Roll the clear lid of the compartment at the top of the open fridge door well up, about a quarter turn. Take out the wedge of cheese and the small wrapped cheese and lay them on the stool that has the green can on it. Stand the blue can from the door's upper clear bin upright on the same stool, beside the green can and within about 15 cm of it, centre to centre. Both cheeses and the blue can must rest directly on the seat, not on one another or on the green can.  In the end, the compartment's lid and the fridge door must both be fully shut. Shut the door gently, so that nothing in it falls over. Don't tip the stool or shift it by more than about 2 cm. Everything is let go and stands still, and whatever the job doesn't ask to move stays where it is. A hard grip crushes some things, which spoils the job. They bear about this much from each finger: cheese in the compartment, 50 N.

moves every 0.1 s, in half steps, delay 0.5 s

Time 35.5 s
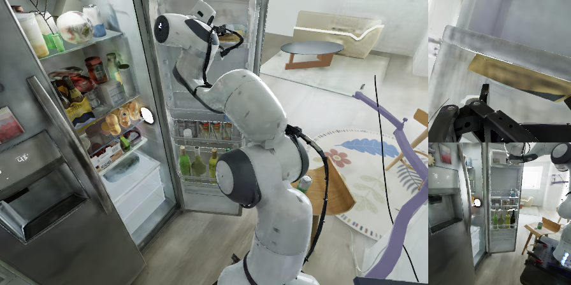C541 R511566488552527581415530544084e527591335

R515508463501512512500
R511508470502514524500
R502508479501516535500
R491506488501518543500
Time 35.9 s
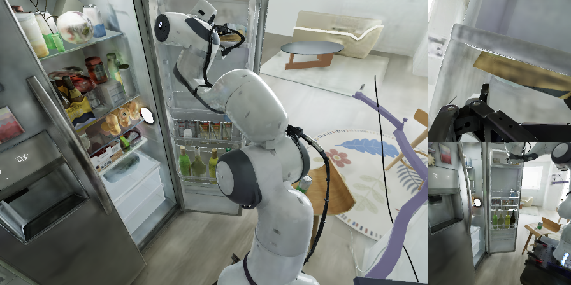C541 R512564486553527580416531545084e527590333

R482504496500514539500
R474508509499512544500
R472510518500512548500
R472512518501510543500
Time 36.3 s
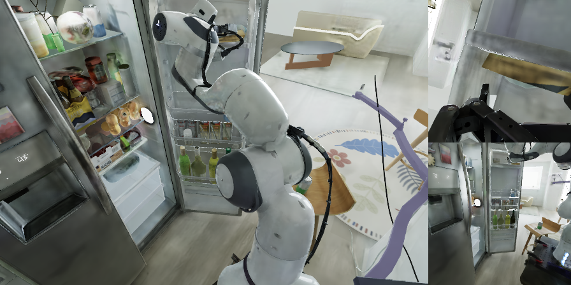C541 R515564483557528577418527550084e527590332

R474512518501504533500
R475512515500500523500
R478510510500498515500
R478506504499498511500
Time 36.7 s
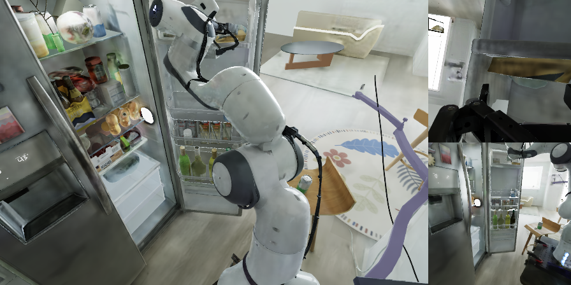C541 R515563480558536572420514558084e525592336

R477504500500498508500
R479502498500498506500
R487502497
hold
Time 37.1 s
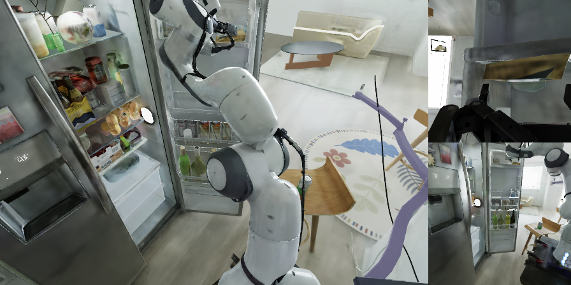C541 R514563482557543570421504561084e521597343

hold
R506500500
R504500501
hold
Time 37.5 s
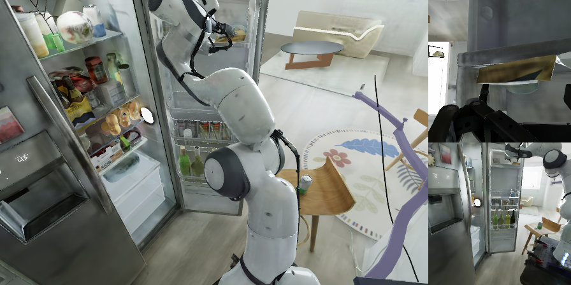C541 R511564483554546571420501560084e519599344

hold
hold
R510506506
R520512511
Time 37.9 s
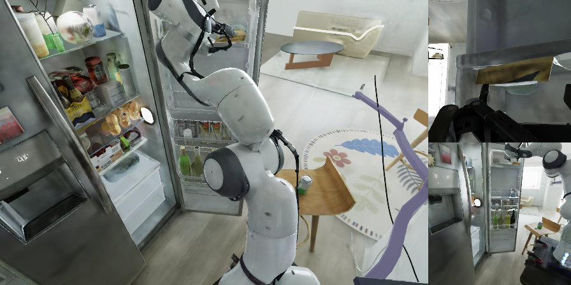C541 R511564483554546571420500561084e519599344

R527518515502502499500
R532520520
R532520520502504499500
R529518517
R521514515
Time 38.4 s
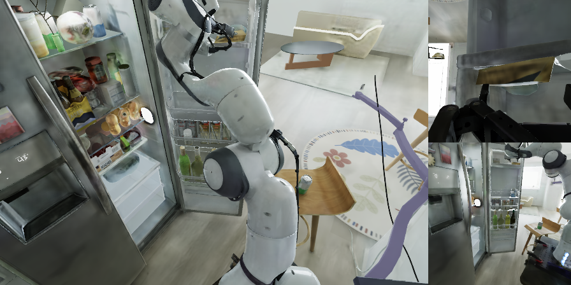C541 R512565483554546570421500561084e519599344

R516510512
R506506513
R500504515
R492502517504498499481
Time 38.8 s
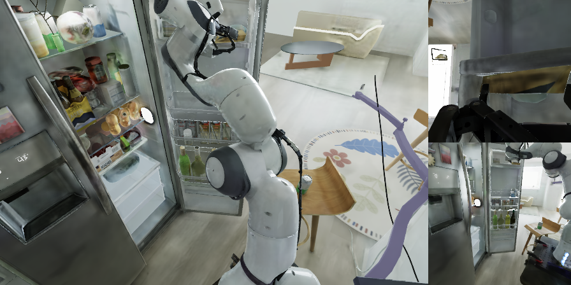C541 R516567485556547569422501563084e521599345

R489500520504498499481
R488498518504498499460
R493494514504500499460
R496494509503500497460
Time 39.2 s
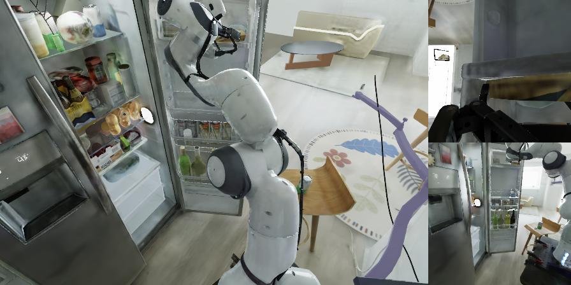C541 R518569486556547568423501563084e521599346

R499494504503500497460
R498480486501502496460
R494466469503502495460
R490464439503502495460e519452441
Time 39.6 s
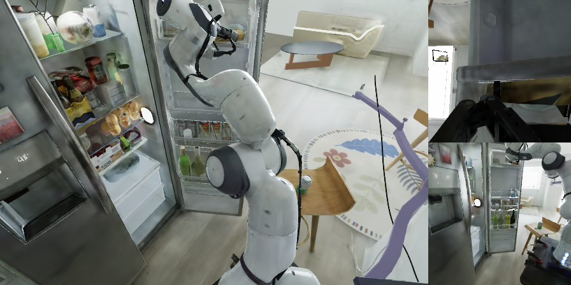C541 R516570487555547569422500563056e521600346

R489462414503502495490
R491470399
R498480387502502493490
R505490381502500493490
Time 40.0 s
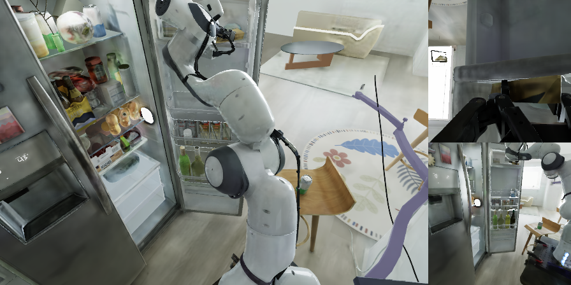C541 R515569487555547569422500562044e520600346

R509498380502498493490
R529508384502494493490
R547516390502492491490
R562524394502490491490
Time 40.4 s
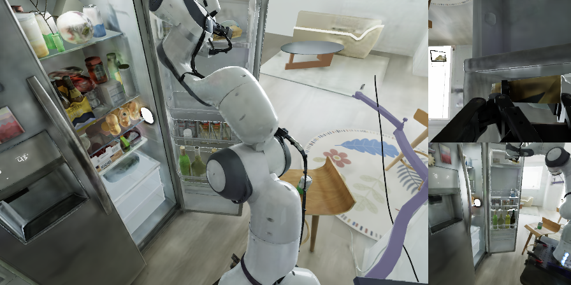C541 R512565479554547570422498562044e522595339

R538518440501500489490
R504512484503510487490
R508518500501506489490
R534526501502502493490
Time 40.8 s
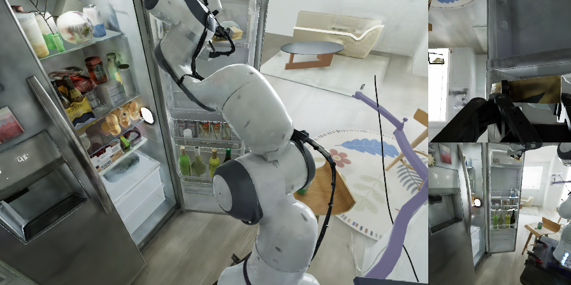C541 R512562466552548571420498560044e526586324

R566524490502498493490
R586520474503496495490
R589522455500492494490
R582522444500490494490
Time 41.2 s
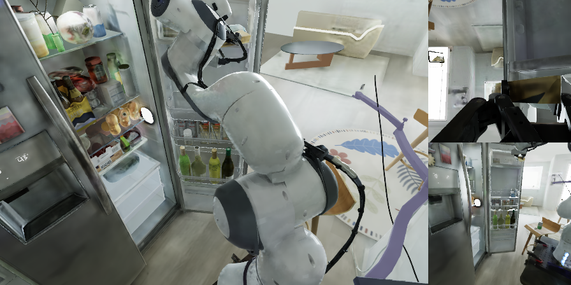C541 R517564456551547571419498559044e527582307

R561520448500492492490
R550522453500492492490
R539524460500492492490
R535522468500492492490
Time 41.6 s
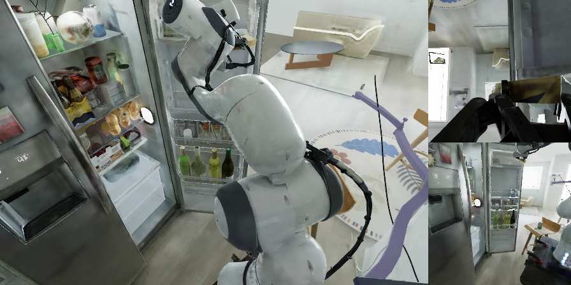C541 R525567457551548572419498559044e527581304

R530520471498494494490
R524516475498494494490
R517514479498494494490
R514512482500492494490
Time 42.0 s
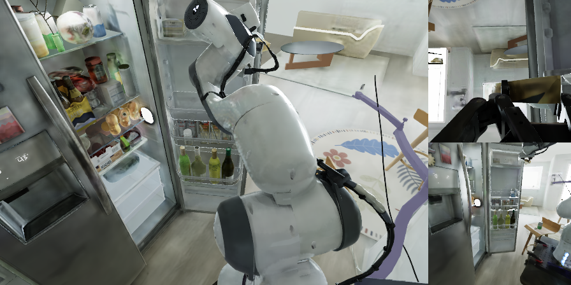C541 R535569452549548573418497557044e527581295

R510512485500492494490
R510510485500492494490
R508510485498494494490
R503508489498494494490
